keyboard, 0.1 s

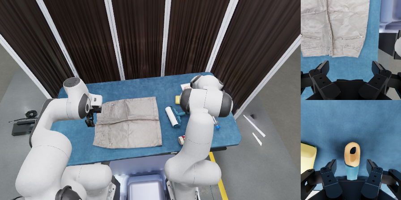R 300 1153 682, -47 87 -16, 32 0 -95, 60. L -326 886 471, 2 100 0, 9 0 -100, 85. Camera 1181, 0 83 56, 100 0 0

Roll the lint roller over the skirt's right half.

R> x40
